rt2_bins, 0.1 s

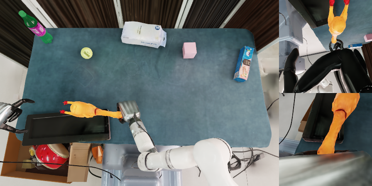R 386 107 120, -20 69 -70, 98 21 -7, 24, tips -15 96 116, -31 118 140, -31 76 88, -43 82 70, -59 83 59. L 369 449 268, -4 -76 -65, 97 -18 16, 104, tips 31 65 137, 45 159 139, 41 79 87, 54 82 72, 65 80 56. Camera 300 -8 899, 25 2 -97, -1 -100 -2

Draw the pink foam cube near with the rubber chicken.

0 128 120 128 129 129 124 255 128 128 128 128 128 128 128 128 128 128 128 128 128 128 128 128 128 128 128 128 128 0 128 128 128 128 128 128 128 128 128 128 128 128 128 128 128
